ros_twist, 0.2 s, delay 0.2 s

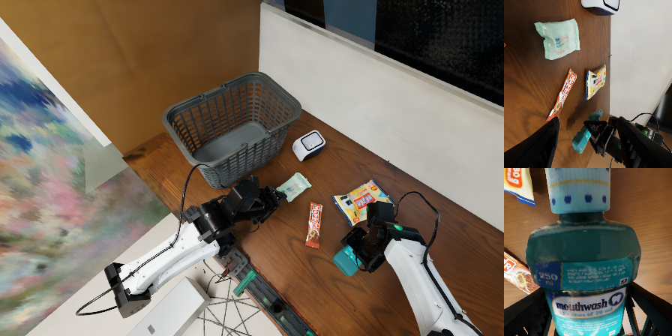R 286 -84 82, 8 -1 -100, -15 -99 0, 67. L 208 188 179, 81 -29 -51, 48 -16 86, 59. Camera -44 64 819, 38 36 -85, 69 -72 0

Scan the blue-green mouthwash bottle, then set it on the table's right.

right_twist: {linear: {x: 0.086, y: 0.107, z: 0.064}, angular: {x: 0.15, y: -0.40, z: 0.33}}
right_gripper: {position: 0.060}
left_twist: {linear: {x: 0.000, y: 0.000, z: 0.000}, angular: {x: 0.00, y: 0.00, z: 0.00}}
left_gripper: {position: 0.058}
